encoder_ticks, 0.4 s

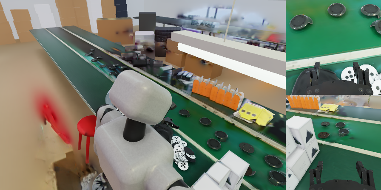R joints -41 18 71 -119 32 28 71, 259 -443 225, 90 34 -28, 35 -94 -1, 72. L joints 7 17 -1 -125 -19 61 2, 473 233 105, 82 -9 -57, -14 -99 -4, 72. Camera -211 -349 868, 50 70 -52, 81 -58 0
1586,2249,2861,694,2409,2363,2857,72,2129,2241,2042,622,1835,2737,2076,72

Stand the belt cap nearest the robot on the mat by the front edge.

1586,2249,2861,694,2409,2363,2857,72,2099,2312,2093,643,1853,2730,2039,24
